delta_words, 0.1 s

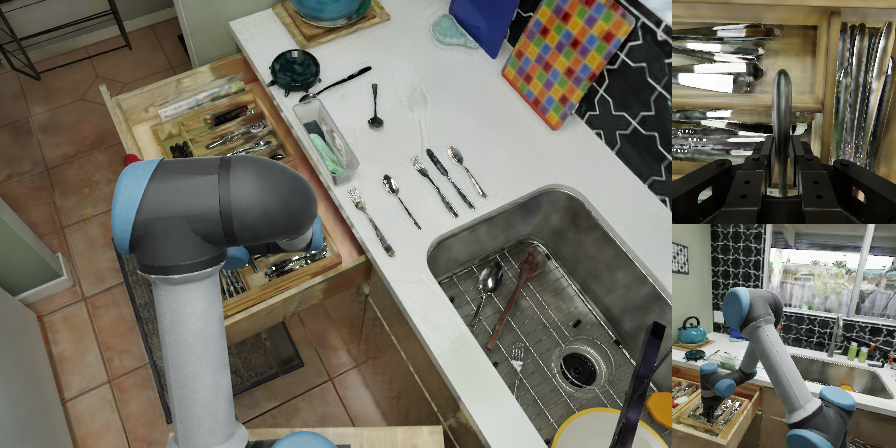R -218 1194 628, 0 100 0, -89 0 -46, 12. Camera 1058, 0 86 51, 100 0 0

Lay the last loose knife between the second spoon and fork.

R right 1 up 8 near 2 tipaway 0 close 12
